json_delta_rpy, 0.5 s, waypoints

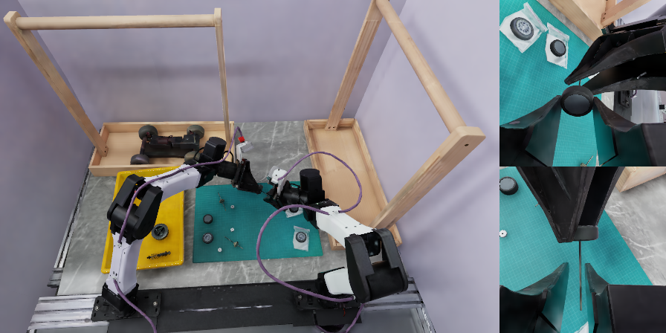R 310 -141 105, 46 79 -41, 88 -47 9, 19. L 335 -105 129, -12 -95 -29, -66 -14 74, 35. Camera -156 -49 972, 57 -3 -82, -5 -100 1

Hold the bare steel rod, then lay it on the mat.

{"right": {"position": {"x": -5.5, "y": -18.6, "z": -4.2}, "rotation": {"roll": 12.9, "pitch": -8.5, "yaw": 0.8}, "grip": 0.23}, "left": {"position": {"x": 0.7, "y": 1.3, "z": 2.8}, "rotation": {"roll": -0.2, "pitch": -0.1, "yaw": 0.1}, "grip": 0.22}}
